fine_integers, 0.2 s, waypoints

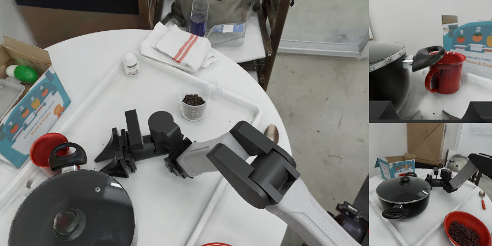R 624 24 16, 71 71 -4, 70 -71 -4, 36. Camera 268 206 776, 27 -45 -85, -85 -52 0
62361,2434,1580,-18076,-7026,-16997,3642

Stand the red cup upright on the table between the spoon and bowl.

62837,2571,3697,-17749,-7217,-17440,3734
